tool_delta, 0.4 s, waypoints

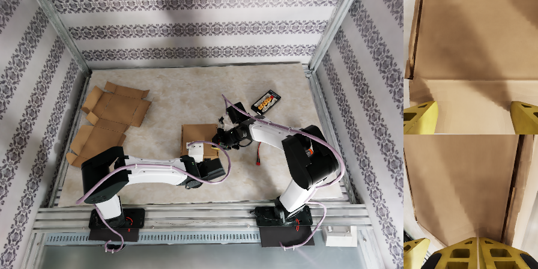R 29 872 433, -63 78 3, 78 63 4, 0. L -46 879 366, -2 78 63, 100 2 2, 59. Camera 936, -2 87 49, 100 2 0

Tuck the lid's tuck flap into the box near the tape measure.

R502507504496501500501 L473503517499496501501
